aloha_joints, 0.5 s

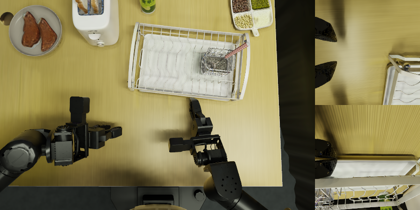R joints 11 -34 45 -117 59 44 16, 385 -135 27, 79 15 -59, 60 -6 80, 0. L joints -4 63 -31 -126 119 42 53, 277 160 76, 18 -33 -93, -10 -94 32, 41. Camera 301 -2 866, 8 0 -100, 0 -100 0
[-0.072, 1.093, -0.536, -2.197, 2.075, 0.739, 0.921, 0.45, 0.200, -0.594, 0.792, -2.044, 1.028, 0.761, 0.279, 0.00]

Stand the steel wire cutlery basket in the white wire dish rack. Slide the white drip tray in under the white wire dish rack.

[-0.072, 1.093, -0.536, -2.197, 2.075, 0.739, 0.921, 0.45, 0.176, -0.585, 0.790, -2.027, 1.017, 0.745, 0.286, 0.01]
